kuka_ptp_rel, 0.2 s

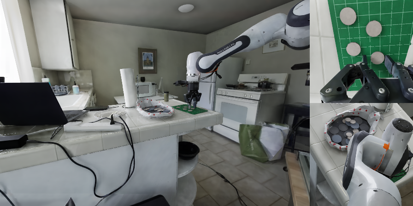R joints -62 33 60 -106 -33 119 -149, 615 -110 21, 0 0 -100, -37 -93 0, 42. Camera 230 694 237, 65 -73 -21, -75 -67 -2

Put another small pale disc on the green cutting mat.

PTP_REL {A1 -0.01, A2 -0.13, A3 0.15, A4 0.20, A5 0.15, A6 -0.30, A7 -0.03}
GRIP(41.2)
